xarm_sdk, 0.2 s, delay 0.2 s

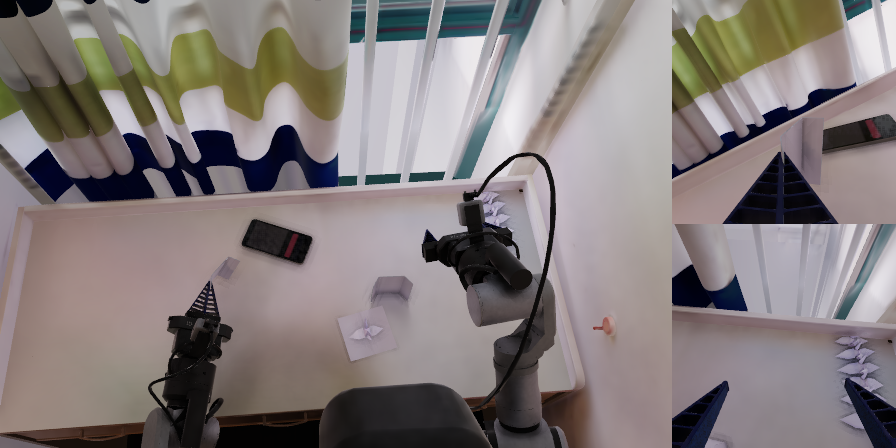R 535 -227 192, 80 11 -59, 13 -99 1, 103. L 469 269 136, 98 -18 2, -15 -90 -41, 1. Camera 41 34 1228, 45 -2 -89, -7 -100 -1
right.set_servo_cartesian([534.8, -227.4, 192.4, 179.4, -54.2, 8.2])
right.set_gripper_position(850)
left.set_servo_cartesian([469.2, 268.9, 135.5, -86.9, -66.0, -103.1])
left.set_gripper_position(10)

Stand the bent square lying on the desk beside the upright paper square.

left.set_servo_cartesian([470.5, 229.7, 129.6, -76.3, -67.8, -117.9])
left.set_gripper_position(0)
